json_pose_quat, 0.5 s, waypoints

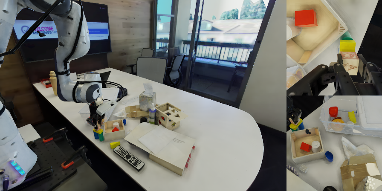R 395 71 107, -1 5 -100, -98 -20 0, 29. Camera 35 -595 647, 70 58 -43, 64 -77 -1
{"arm": {"position": [0.395, 0.071, 0.107], "rotation": [0.017, -0.774, 0.633, 0.023], "gripper": 0.029}}

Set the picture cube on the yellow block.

{"arm": {"position": [0.396, 0.070, 0.102], "rotation": [0.017, -0.774, 0.632, 0.022], "gripper": 0.000}}
